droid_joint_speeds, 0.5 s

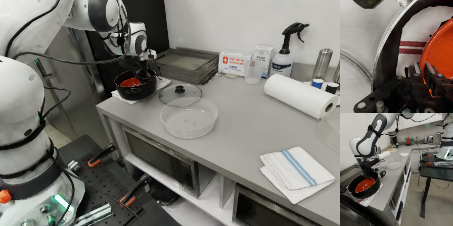R joints 25 63 12 -71 -7 135 27, 607 440 69, -4 12 -99, -14 98 12, 8. Camera 41 -464 578, 52 64 -57, 71 -69 -12

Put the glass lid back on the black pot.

[-0.02, -0.14, 0.01, -0.10, 0.01, -0.03, 0.00, 0.67]
